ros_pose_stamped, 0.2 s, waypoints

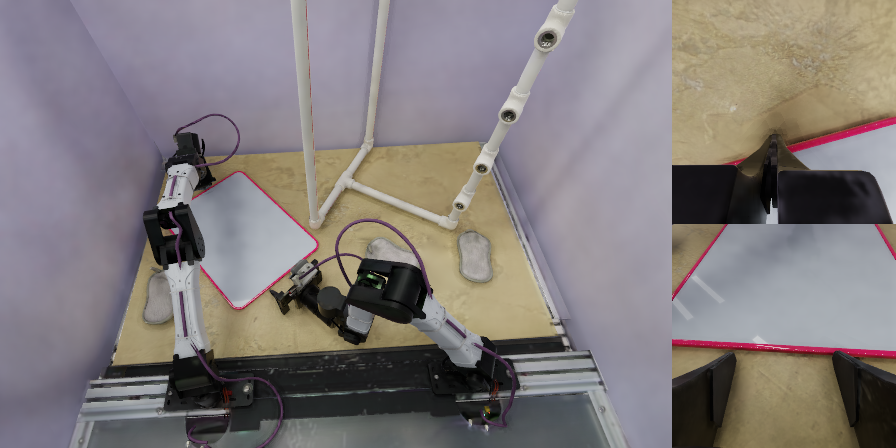R 271 139 17, 70 72 -5, 72 -70 -2, 89. L 626 413 18, 58 25 -78, 40 -92 0, 0. Camera -158 10 915, 56 -2 -83, -5 -100 -2
right_pose: {position: {x: 0.2711, y: 0.1393, z: 0.0166}, orientation: {x: -0.668, y: -0.276, z: -0.634, w: 0.273}}
right_gripper: {position: 0.0885}
left_pose: {position: {x: 0.6258, y: 0.4132, z: 0.0184}, orientation: {x: -0.922, y: -0.194, z: -0.328, w: 0.066}}
left_gripper: {position: 0.0000}

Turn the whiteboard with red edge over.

right_pose: {position: {x: 0.2775, y: 0.1528, z: 0.0380}, orientation: {x: -0.644, y: -0.272, z: -0.647, w: 0.305}}
right_gripper: {position: 0.0890}
left_pose: {position: {x: 0.6076, y: 0.4014, z: -0.0023}, orientation: {x: -0.939, y: -0.185, z: -0.284, w: 0.059}}
